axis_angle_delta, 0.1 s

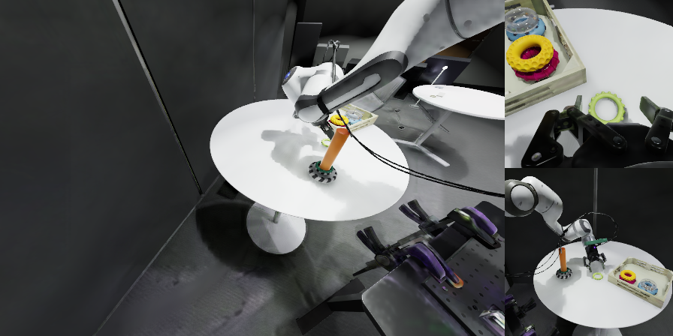R 650 -65 48, -28 -66 -70, -92 39 0, 87. Camera 278 509 437, 63 -29 -72, -42 -91 1

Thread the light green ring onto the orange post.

position: 0.2 0.5 -0.5; rotation: 0.76 0.21 -0.61 0.6; gripper: 8.7
